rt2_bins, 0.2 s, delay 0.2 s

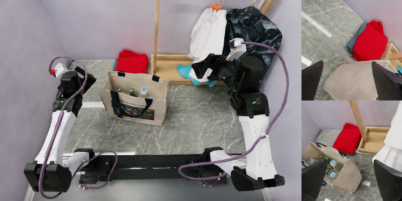R 291 -213 459, 91 38 -15, 32 -89 -32, 87. L 341 320 282, 88 25 -41, 45 -72 52, 87. Camera -175 13 970, 51 -2 -86, -1 -100 2

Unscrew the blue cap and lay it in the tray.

0 131 153 117 125 123 153 0 116 126 139 143 120 104 0
